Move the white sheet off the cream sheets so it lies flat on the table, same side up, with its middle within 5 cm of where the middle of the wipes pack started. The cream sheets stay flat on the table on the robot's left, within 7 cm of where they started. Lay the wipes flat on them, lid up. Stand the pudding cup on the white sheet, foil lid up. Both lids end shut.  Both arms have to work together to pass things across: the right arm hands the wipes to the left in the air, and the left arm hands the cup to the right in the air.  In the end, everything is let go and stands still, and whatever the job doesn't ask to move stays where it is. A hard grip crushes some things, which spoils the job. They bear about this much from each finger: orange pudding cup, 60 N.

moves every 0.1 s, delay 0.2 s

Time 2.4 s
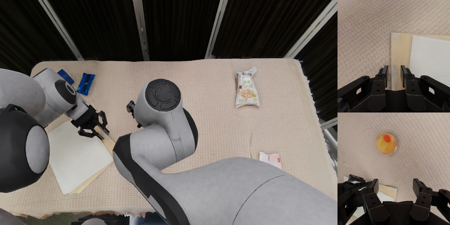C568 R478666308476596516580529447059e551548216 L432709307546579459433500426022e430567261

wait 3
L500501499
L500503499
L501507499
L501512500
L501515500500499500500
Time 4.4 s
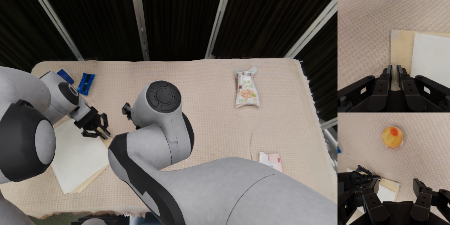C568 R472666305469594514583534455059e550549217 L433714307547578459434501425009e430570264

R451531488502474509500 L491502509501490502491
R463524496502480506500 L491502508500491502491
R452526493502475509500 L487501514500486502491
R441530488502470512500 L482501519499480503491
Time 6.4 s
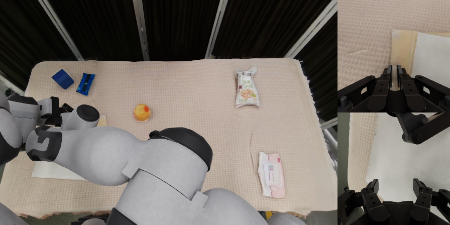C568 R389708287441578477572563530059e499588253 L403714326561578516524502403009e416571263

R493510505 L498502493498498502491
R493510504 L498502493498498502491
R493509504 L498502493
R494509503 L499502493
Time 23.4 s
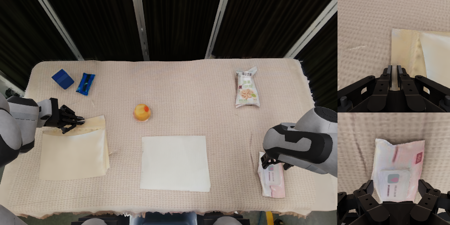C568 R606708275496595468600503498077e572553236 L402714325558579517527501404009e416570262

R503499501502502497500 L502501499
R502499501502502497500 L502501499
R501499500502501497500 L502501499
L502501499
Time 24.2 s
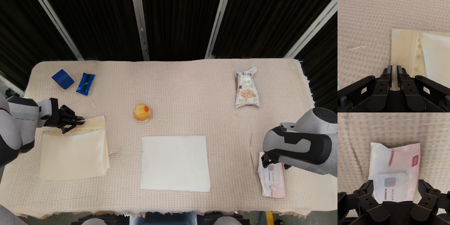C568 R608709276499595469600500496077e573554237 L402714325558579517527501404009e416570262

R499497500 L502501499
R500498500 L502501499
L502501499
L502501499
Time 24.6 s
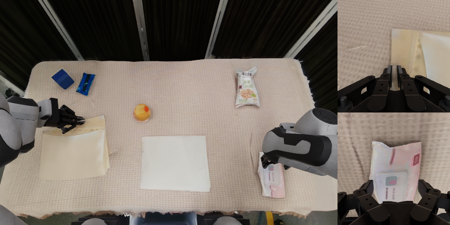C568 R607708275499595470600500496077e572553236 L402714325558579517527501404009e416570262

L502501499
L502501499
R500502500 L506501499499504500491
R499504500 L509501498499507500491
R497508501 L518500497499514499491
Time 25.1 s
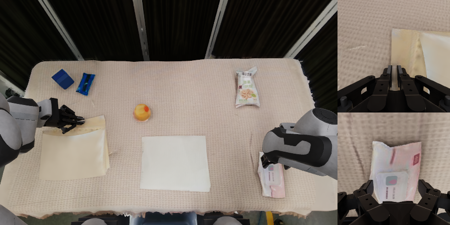C568 R607708275499595470600500496077e572553236 L402714325558579517527501404009e416570262

R496511502 L527500496499519499491
R496513503 L537500494500526498491
R496514504 L544500492500531497491
R497512504 L549500488500534496491
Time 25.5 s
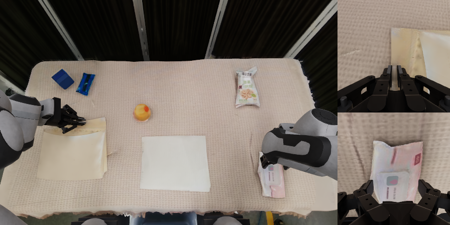C568 R607708275499595470600500497077e572553236 L404714323558581510516500401009e418570262

R498510504 L550500486500536496491
R499507504 L548500483499536495491
R500506504 L546500480499535495491
R500505504 L543500477499534495491
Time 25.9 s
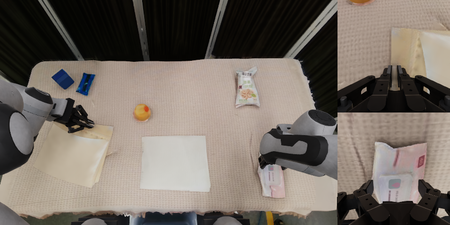C568 R606711275499595470600500497077e573554238 L415714319557582491484500401009e422570263

R500505504 L540500474498534495491
R500504504 L535500473498530495491
R500503504 L531500473498527495491
R500502503499499500460 L525500477498520495491
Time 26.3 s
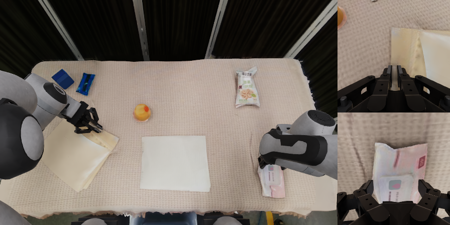C568 R606711275499595470600500496077e573554238 L424714314550582472453499412009e426569263

R501500502499499500460 L520500480497515495491
R501496501499500500460 L516500484497509495491
R501492500500500500460 L513500487497505495491
R498481498499501501460 L512495489497503495521
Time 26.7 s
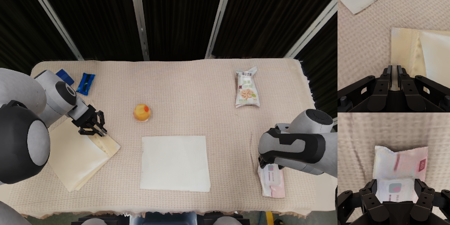C568 R606712276499595470600500497060e574555240 L429714310544582463437499423009e429569263

R495471498499502501460 L511490490497503496521
R482461500499506501460 L513476490497502496521
R470455502500511501490 L513463492498500497512
R446457505500519501490 L520448493500495499540
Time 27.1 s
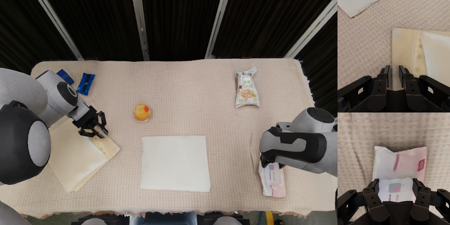C568 R606710277499595470600500496056e572554238 L429714308544581461435499424021e429568262

R427460506500525501490 L526436495501490501540
R412466506500530501490 L536432493502485503540
R406469505500532501490 L542433489503481505540
R408471504500533501490 L546437487504479506532
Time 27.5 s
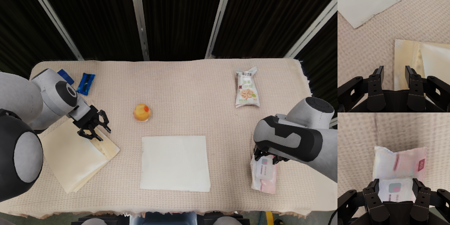C568 R592700282493595471597500477056e565551230 L434706306544582462438497422041e430563255

R412472503500532501490 L548441486506477507523
R413473503500533501490 L549443486506476507514
R412473504500534501490 L549444486507475507506
R411473504500535501490 L549444486507475507500
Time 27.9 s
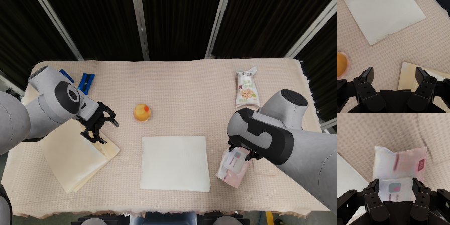C568 R565694286484595475585500447056e557549222 L445692303542586472454494412074e431554237

R411473505500535501490 L548444486507475507500
R412473506500535501490 L548444485507475507500
R413474508501535501490 L547444485507475508500
R414475511501535501490 L542455486506477508500
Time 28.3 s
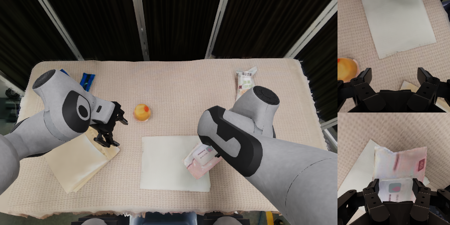C568 R541689290477595480564499423056e552548216 L457681300539591483473494404077e431549219

R414476514502535501490 L538467488506480507500
R423478514502532501490 L530488492504485505500
R432480514502529501490 L524504495503490503500
R450485511501523501490 L517511499501494501500
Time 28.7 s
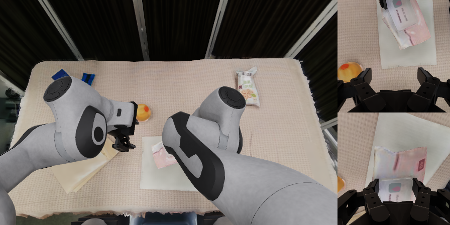C568 R510682293472595490530499405056e548549210 L473670296533594497496498400077e430549200

R464489510501518501490 L514512502501495500500
R480494507500511502490 L511506504500496499500
R491497505500506502490 L510501505500497498500
R498499504500503502490 L509496506500497498500
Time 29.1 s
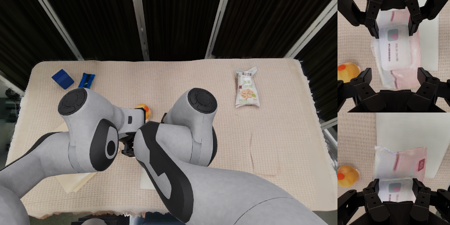C568 R494678295471596497509500400056e546549209 L476674294530596500501500400077e431549200

R500499503 L509493506500498498500
R500498503 L509492506500498498500
R500498503 L509492505500498498500
R501498503 L508492506
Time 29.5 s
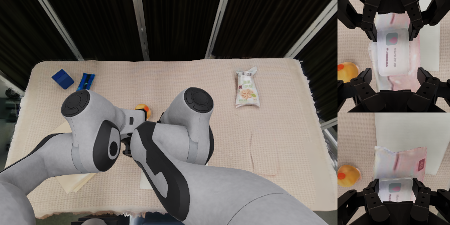C568 R492678295471596497506499400056e546549210 L477675294529596500502500400077e432548201

R501498502 L506494505
R502499501 L503496503
R502499500 L500498501
R502499500
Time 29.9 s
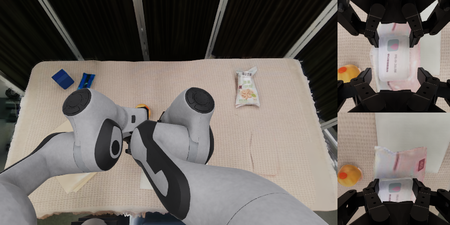C568 R492678296470595498504499400056e546549210 L479673295531595502503501400077e432548201

R502499500 L497501499
L498501499
L499501499
hold
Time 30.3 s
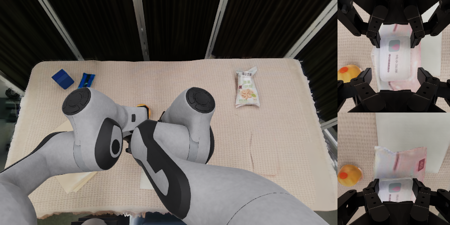C568 R492678296469595498504500400056e546549210 L479673296531595502504501400077e432548201

hold
hold
hold
hold
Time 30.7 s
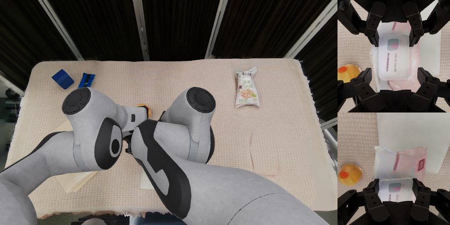C568 R492677296469595499505500400056e546549210 L479673296531595501504500400077e432548201

R501500498
R501501498
R501501498 L499501500
R500501498 L499503500
L499506500
L499508501
L499509501501499500500
L500509502
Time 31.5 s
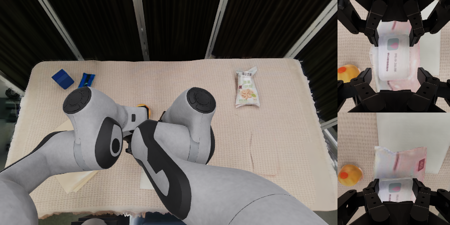C568 R492677296469595499505500400056e546549210 L479674295531595500503499400077e432548202

L500506503
L500504504
L500503504
L500502504503499500500
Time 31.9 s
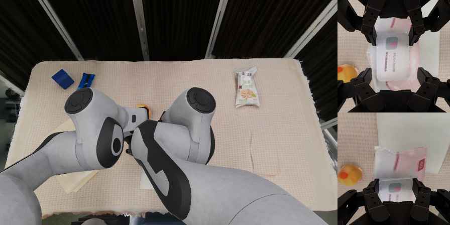C568 R492677296469595499505500400056e546549210 L479676295531595499504498400077e433548204

L500501504503499500500
L500502503
hold
L500501499
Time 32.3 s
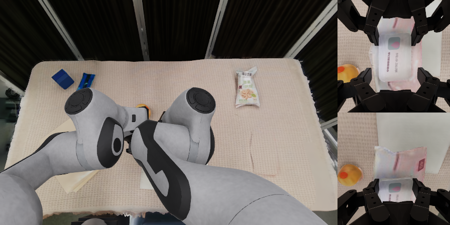C568 R492677296470595499505500400056e546549209 L479676296531595500504499400077e433548204

L500501498500500500460
L500500497500500500460
L500500498500500500460
L500499498500500500460
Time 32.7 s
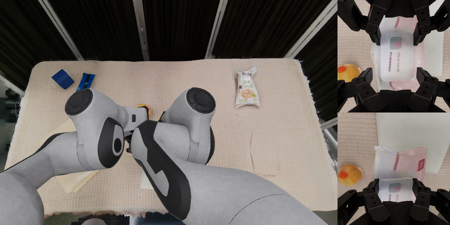C568 R492677296469595499505500400056e546549209 L479676296531595501505500400070e433548205

L500498500501500500460
L499497501501500500460
L499497501501500500460
L499497501501500500460
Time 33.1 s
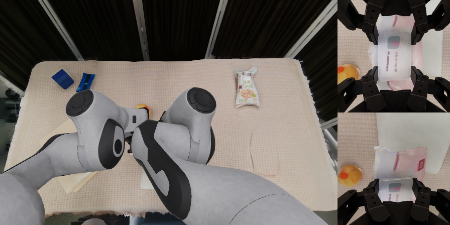C568 R493677296470595499504500400056e546549209 L479677296531595501504499400054e433548205

L499497501
L499498501
L499498501
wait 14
R502498499500500500521
R504496499500500500521
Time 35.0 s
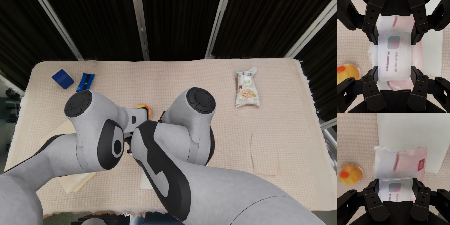C568 R492677296469595499505501400056e546549209 L478676296531595501505500400054e433548204

R512487499500500500521 L499500501
R520477502501501500514 L497501500499501499490
R530470505502501500506 L483507500499505499490
R539466507504501499500 L468513499498509499490
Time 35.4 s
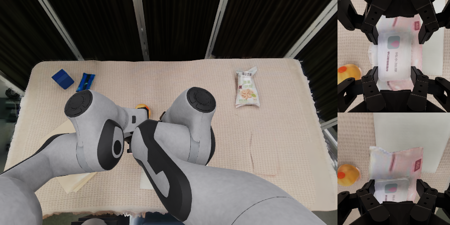C568 R492677295469595496505498400074e546549208 L479676296530595503503502400054e433548204

R541474507506498499500 L445522499497515500490
R542485506508495499500 L428529495496521501490
R534499502511488501483 L417535492494525501490
R526509499514483503483 L413537491493527500490
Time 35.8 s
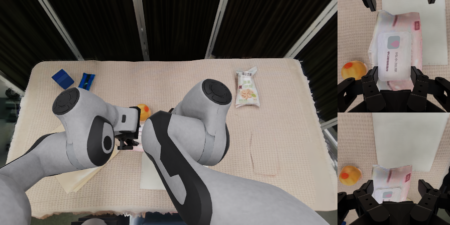C568 R499670295467594495505496400077e548549201 L469676299531595503493506400054e431548204

R515516496517476506487 L412538492493528500490
R506520495521472509495 L414537494493529499490
R502523495523470510500 L417536496492528499490
R501525496524469509500 L419537497492527499490
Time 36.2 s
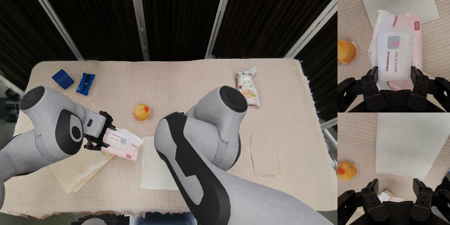C568 R503672292462592496523505403059e550550199 L443684298528596496467506406054e428548211

R502527497524469509500 L425540497492522499490
R502528498524469508500 L430542497492518498490
R502529499524469508500 L440545495492511498490
R503529499524469508500 L448547495492507498490
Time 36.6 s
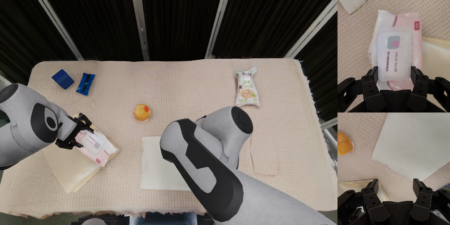C568 R500679286450586498550527418059e553549202 L418692299524597489445505417054e426550223

R503530499524469507500 L461545495493503498490
R503531498523469507500 L472542497494501498490
R502531497522468507500 L486535497495500497490
R499530496522468508500 L495529497496500497490
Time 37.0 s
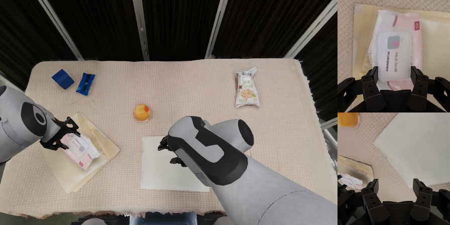C568 R498685283440580497566547441059e553548210 L402701298522596485438502421054e424553236

R498529498521468509500 L500522497496499497490
R497530499521468509500 L503516496497499496490
R497532500520470509500 L504513496497499496490
R498533501519472508500 L505512496497499496490
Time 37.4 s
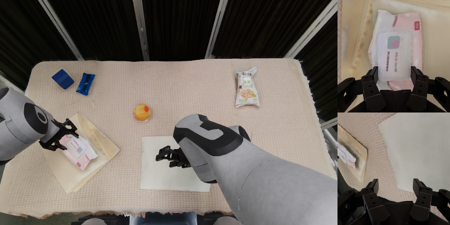C568 R496693277434575491574562475059e551549221 L398707298521596483437500422054e423556244

R501533504515479506500 L505507495497498496523
R503533507512484504500 L505502494497498496523
R505528510509491502500 L508489496497498497523
R506524512507496501500 L512477498497497498517
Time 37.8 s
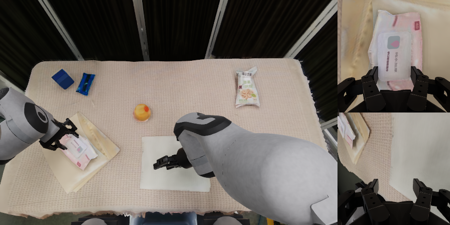C568 R493701273430569481569572510059e546552235 L398708299522596483437500422057e423557244

R507519513505499500500 L528470505498493499516
R508516513504500499500 L543466510498489501508
R509514513504500499500 L565474519499484504507
R509514513504501499500 L581484522499480506500
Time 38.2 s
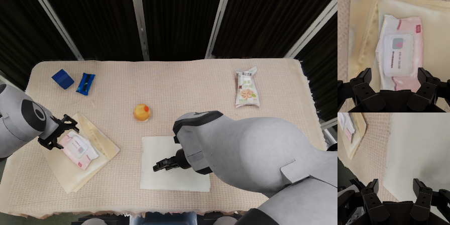C568 R492707272430568479566573516059e543555243 L399703302522596485440501420081e424555241

R510513513504501499500 L589493524499478507500
R510512512504501499500 L589500526500476509500
R510509512504501499500 L586503528501475509500
R510507512504501499500 L582505529501475509500
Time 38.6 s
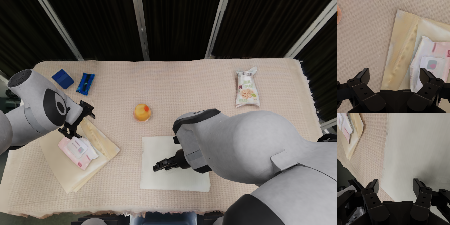C568 R492709273430568479566573516059e542557246 L421696313518598491455500411084e429553236

R510506512504501498500 L579506533500475510500
R510506512504501498500 L578508536500475510500
R510506512504501498500 L572510537500476510500
R510506511504501498500 L567513535500477509500
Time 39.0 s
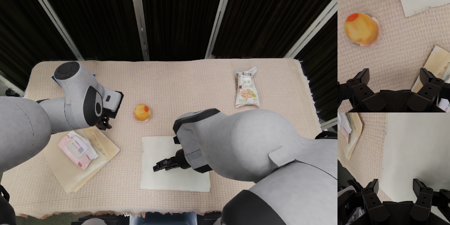C568 R492710273430568479566573516059e542557247 L444694322512599497474500403084e435553237

R509506509503501498500 L550514527499482508500
R507506506502500498500 L535515520498486506500
R504505503 L516515511497490505500
R502504500 L503514504496494504500
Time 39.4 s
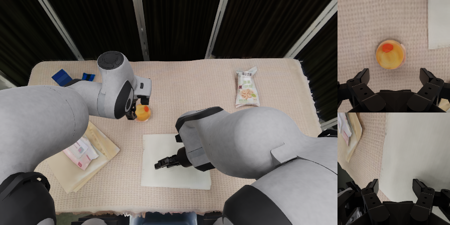C568 R493710275429568481566573518059e543558248 L466693333505600502495502400084e443557243

R501502499 L497512499496496503500
L495511496496497503500
R500499498 L495510495496497503500
R500499498 L496509494496497502500
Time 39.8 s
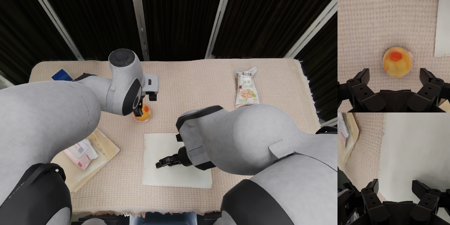C568 R494712276430569482567572518059e543558249 L471694337503600504501504400084e446559247

R500499498 L497509495496498502500
R500499498 L499506497497499501500
R500499498 L500503499
R500499498
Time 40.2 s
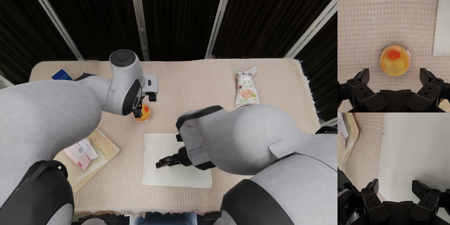C568 R494712276430569482567572518059e543558249 L470696336501600501503501400084e447559247

R500499498
R500499498
R500499498
R500499498
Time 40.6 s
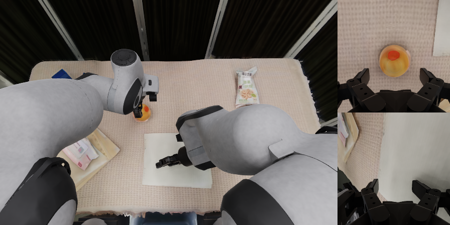C568 R494712276430569482567572518059e543558249 L470697336501600500503500400084e447560248

R500499498
R499499498
R499499498
R500499498
R500499498
R502498498 L500503499
R504498497 L499506499
R514498496 L499517499
R525498495 L499527499
R541497494 L499536500
R553496493 L499542503
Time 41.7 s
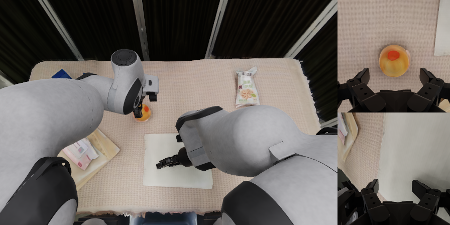C568 R496712275431570481567571519059e543558248 L470698336500600499503499400084e447561249

R560496493 L501541503
R562496492500502503500 L502539504
R559495491500502504500 L504530504502501498500
R556495491500502504500 L504522505502501498500
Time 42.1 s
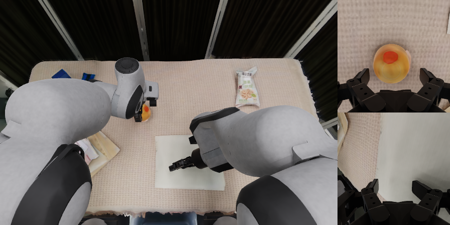C568 R510712273433572480569570520059e548557247 L469707334499600498504498400084e450564254

R556495491500502504500 L504514506502501497500
R557496491500502504500 L504509506502501497500
R558496491500502504500 L505506506502501497500
R559497491500502504500 L504505506502500497500
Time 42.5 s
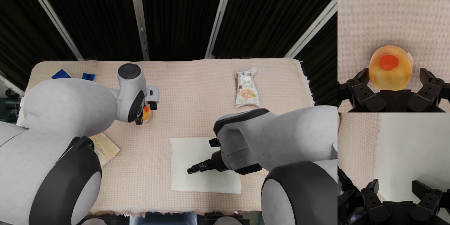C568 R526712271433572480569570519059e554556247 L468713334498600498504498400084e451567257

R559497491500502504500 L504505506502500497500
R559498492500502504500 L504506506502500497500
R560499494500501504500 L503506505502501497460
R561500495500501503500 L501505504501501498460
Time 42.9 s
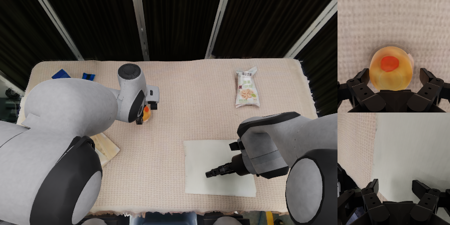C568 R544712268433572480569570519059e562556246 L469713334498600498504498400084e451567257

R562501494500501503500 L500500502501500499460
R563503493499501503500 L500496501500500500460
R564504492499501503500 L500487499500500500460
R565505491499500503500 L500478499500500500460
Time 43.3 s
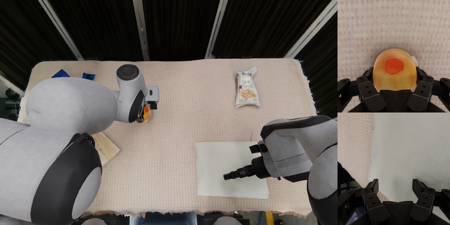C568 R564710266433572482569570519059e569556245 L470714336501600500503500400064e451568259

R564505491499500503500 L502463496498498499460
R563505490498500504500 L503449493496496497490
R558505491498500504500 L508443484489489492490
R554505491498500504500 L512442477483483488490
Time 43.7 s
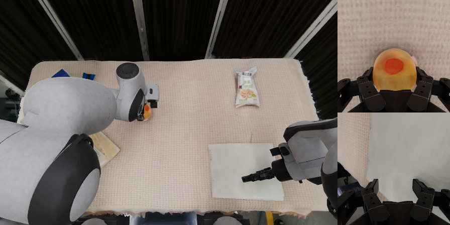C568 R581711264433572483569569519059e575559248 L470711337502600500504500400063e450567257

R542502492498500503500 L517449470478477483490
R532499493498500503500 L519456467475475481490
R518488496498500503500 L522461464472472478490
R508478498498501503500 L524463463470470477490
